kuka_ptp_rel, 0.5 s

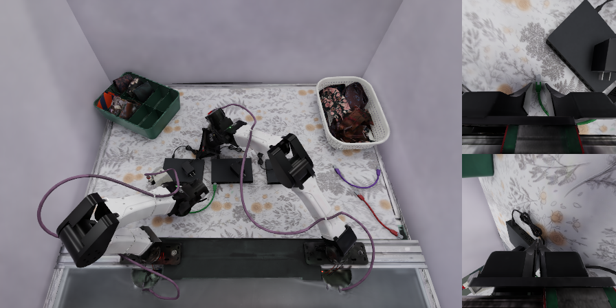R joints 42 145 116 -22 -25 47, 377 170 16, 14 69 -71, 14 -72 -68, 0. L joints -46 72 28 -44 -45 -88, 179 253 19, 52 48 -71, 68 -73 1, 30. Camera -188 19 950, 52 2 -85, 0 -100 -2

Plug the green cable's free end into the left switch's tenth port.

R: PTP_REL {A1 -0.04, A2 -0.09, A3 -0.71, A4 1.12, A5 0.09, A6 0.02}
L: PTP_REL {A1 0.10, A2 -0.10, A3 -0.10, A4 0.12, A5 0.04, A6 0.11}
L: GRIP(0.0)
